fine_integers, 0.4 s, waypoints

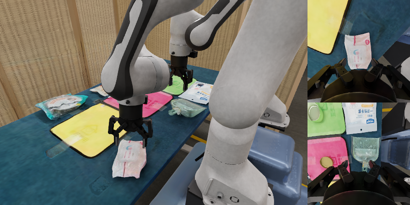R 323 -43 128, 0 -2 -100, -100 9 0, 74. L 285 336 65, -8 18 -98, -86 -50 -2, 85. Camera -68 691 520, 51 -70 -50, -81 -59 0
32345,-4276,12826,21147,-23091,181,7404,28502,33611,6465,-26111,14987,2431,8476

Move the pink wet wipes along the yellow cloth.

34186,-9866,15682,21710,-22699,27,7914,28603,34139,4756,-26029,14955,3224,8495
